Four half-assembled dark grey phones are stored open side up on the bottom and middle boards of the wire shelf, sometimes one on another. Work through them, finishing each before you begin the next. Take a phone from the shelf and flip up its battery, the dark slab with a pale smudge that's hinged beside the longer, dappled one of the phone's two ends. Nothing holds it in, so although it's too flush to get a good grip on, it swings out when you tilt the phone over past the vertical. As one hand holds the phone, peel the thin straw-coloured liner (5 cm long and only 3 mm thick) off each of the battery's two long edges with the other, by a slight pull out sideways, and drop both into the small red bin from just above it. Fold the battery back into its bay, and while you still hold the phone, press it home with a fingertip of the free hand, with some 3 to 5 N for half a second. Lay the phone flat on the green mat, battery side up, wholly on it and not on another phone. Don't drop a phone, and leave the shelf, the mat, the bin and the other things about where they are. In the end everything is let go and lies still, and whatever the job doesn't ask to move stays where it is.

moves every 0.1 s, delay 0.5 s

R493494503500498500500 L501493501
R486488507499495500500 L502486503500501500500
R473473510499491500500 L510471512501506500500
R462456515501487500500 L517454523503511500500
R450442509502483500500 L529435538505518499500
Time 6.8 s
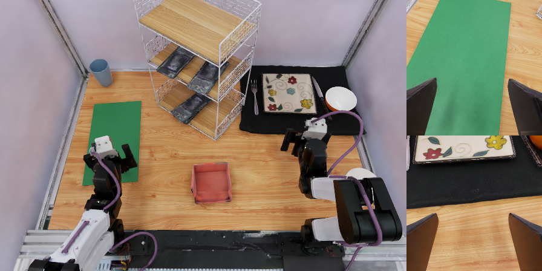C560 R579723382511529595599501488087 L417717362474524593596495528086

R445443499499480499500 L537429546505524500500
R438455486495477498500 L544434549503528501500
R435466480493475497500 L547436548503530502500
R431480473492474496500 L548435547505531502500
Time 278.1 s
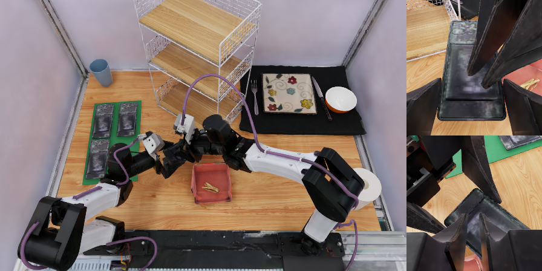C560 R471703356410538523526504596015 L473709358583513554554499416075

R501508505
R501505503
hold
hold
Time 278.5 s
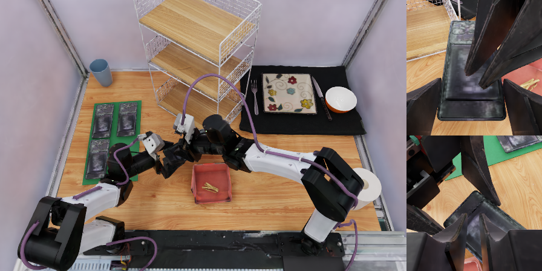C560 R470703356410537523526503597015 L473709358583513554554499416075

hold
hold
hold
hold
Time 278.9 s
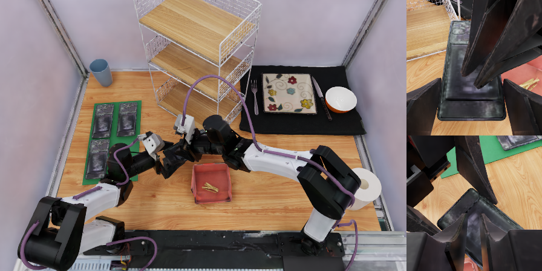C560 R470705358410537523526502597015 L473710358583513554554498416075

R500506499500500500484
R499511499500500500484
R499514499500500500491
R499514499
R498511500
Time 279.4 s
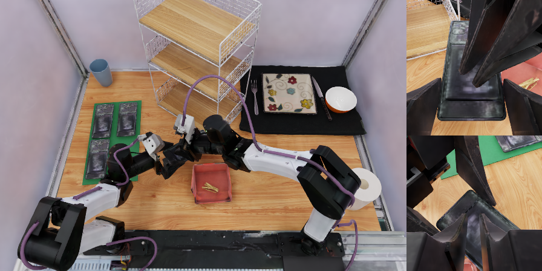C560 R470705358410537523525501597015 L473710358583513554554498416075

R498507500
R498508500
R499510499
R499511499 L501498501
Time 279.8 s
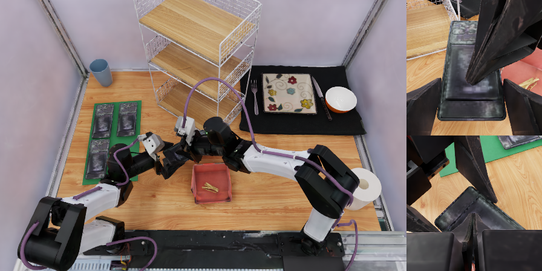C560 R471708358410537523525501597000 L473710358583513554554498416075

R500512499 L501498501
R500511498 L501498501
R501511498498501497500 L500497502
R501511498498501497500 L500497502
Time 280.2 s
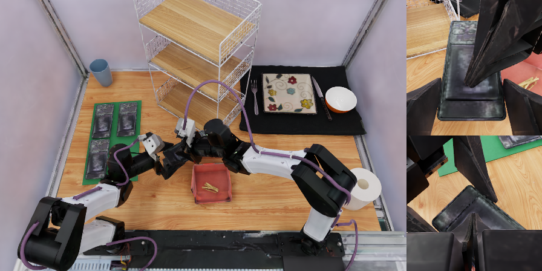C560 R470709358409535523525501597000 L473710358583514554554498416075

R502511498498501497500 L500497502
R502511498498501497500 L501497501
R502511499498501497500 L501497501
R502510499498501497500 L500497501
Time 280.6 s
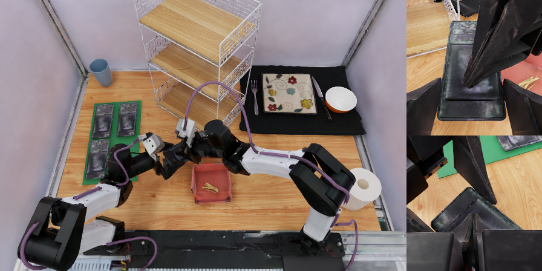C560 R470709358409534523525500597000 L473711358583514554555498416075

R503510499498501497500 L500497502
R503509499498501497500 L500496502
R503509499498501497500 L501496501
R503508499498501497500 L501496501
R503508499498501497500 L501496501
R503508499498501498500 L501496501
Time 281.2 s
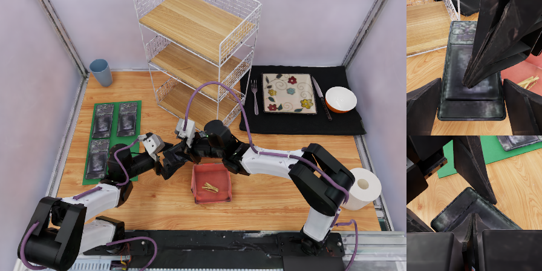C560 R470710358409534523524500597000 L473711358583515554555497416075

R503508499498501498500 L501496501
R503508499498501498500 L501496501
R503508499498501498500 L501496501
R503507500498501498500 L501496501
R503507500498501498500 L501496501
R503507500498501498500 L500496502
R503507500498501498500 L500496502
R502507499498501498500 L501496501
R502506499 L501496501
R502506499 L501496501
R503506500 L500496502
R502505500 L501496501
R502504500 L501496501
R501504499 L501495501
R501504499 L500495502
R501504499 L500496502
R502504500 L500496502
R502504500 L501496501
R502504500 L501496501
R502504500 L501496501
R502504500 L500496502
R502504500 L500496502
R501497499 L500496502
R501490499 L501496501
R503477498 L501496501
R505465499 L501496501
R525458492500507499500 L500496502
R542454486501512500500 L498499503
R562454478502518501500 L496503504499497501490
R571453476502522503500 L495507503497496502490
R565452480503521505500 L486513508493491503490
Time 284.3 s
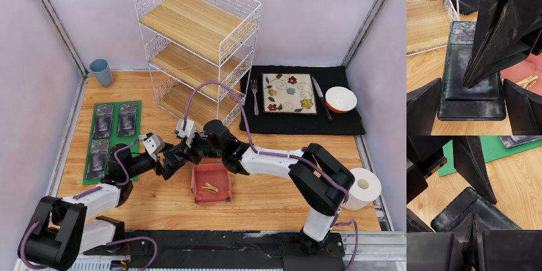C560 R470710358410536523525502597000 L474711357584514553554497416075

R554445486506520509500 L479519512488486504490
R536438494510516513500 L462527519482477506490
R526440496510512514500 L451533523476470507490
R513446500510508514500 L434538520472462508490
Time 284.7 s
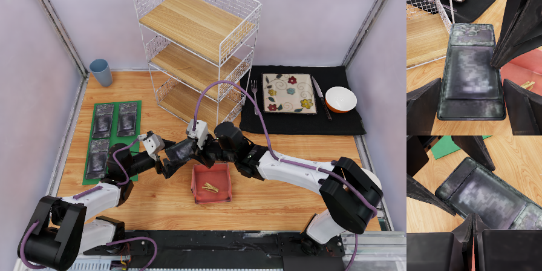C560 R485707353418546533538502592000 L475706358586509551551501414075

R503449502510504515500 L423543515468456508490
R493451504510501515500 L415549505465453508490
R487450505511499517500 L412552498463452507490
R483447506511498518500 L417554487463455506490
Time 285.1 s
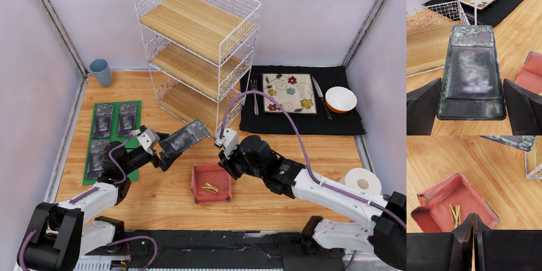C560 R507705347431553548557499582000 L469702364577507563563504422075

R481444507512497519500 L423554477464458505490
R480444507512497519500 L438556469468466504490
R480443507513497519500 L450556465471472503490
R480444507513497519500 L468558469475481502490
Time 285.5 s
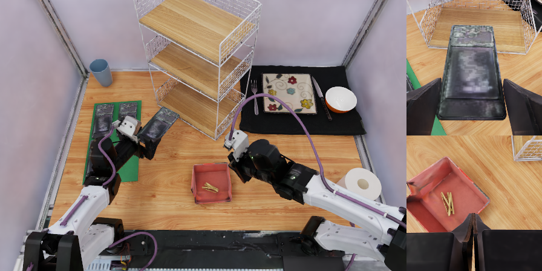C560 R514705345437556553563498578000 L447700372544517588589500455075

R480450508512497517500 L481560474479488500490
R481459508510497514500 L491557478482494499490
R484471506507497510500 L496557479483497498490
R489483504505498507500 L499551480484498498490
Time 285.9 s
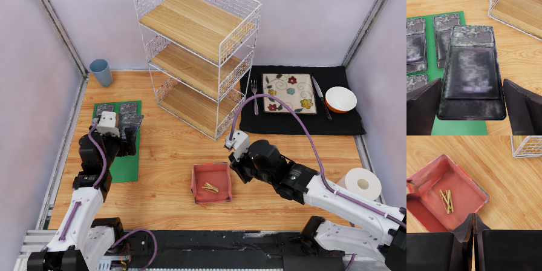C560 R515705345437557554564498577000 L424705371506534594600499494075

R493491503503498504500 L501542482486499498490
R496496502 L501538483487499498490
R498500501 L502538483487499498490
R500503501 L502539483487499498490
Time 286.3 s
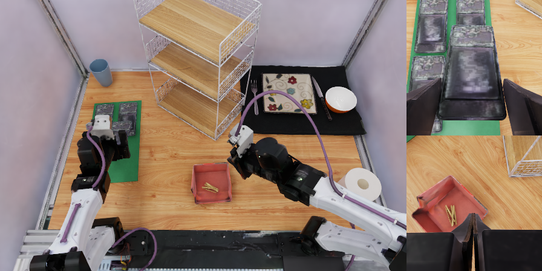C560 R512695346431545557564499577000 L418710368494541591600501506075

R501504501 L502539482486499498490
R502504501 L502536483487499498490
R502503500 L502526487490500499490
R502503500 L502514492494500499490
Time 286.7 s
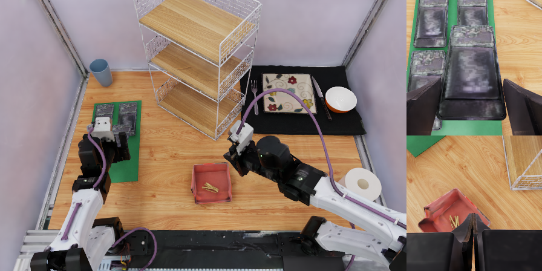C560 R509691347428539557562500579000 L418712368493542591600501507075

R502503500 L501507495497500500490
R502503500 L501503498
R502503500
R502503500
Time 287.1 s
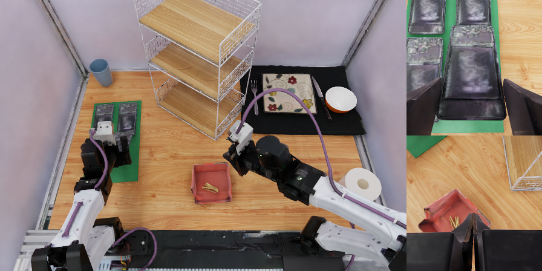C560 R509691347428539557562500579000 L418719365493549587600500508075

R502503500
R501503500
R501503500
R501502499
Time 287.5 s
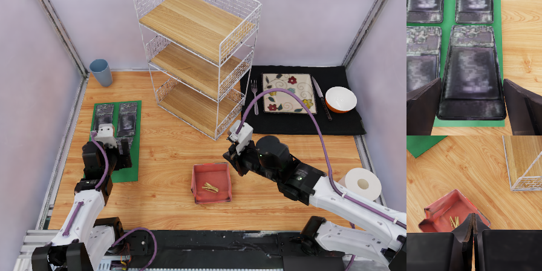C560 R509691347427539557562500579000 L417721363492552585600500509075

R501502499
R501502499
hold
hold
